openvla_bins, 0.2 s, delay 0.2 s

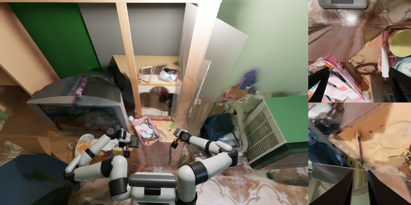R 215 255 1320, 23 24 94, -81 -50 32, 21. L -166 307 1201, 3 57 82, -100 -1 4, 89. Camera 1325, -1 -56 -83

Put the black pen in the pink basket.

131 129 136 128 129 129 63 128 128 128 128 128 128 253
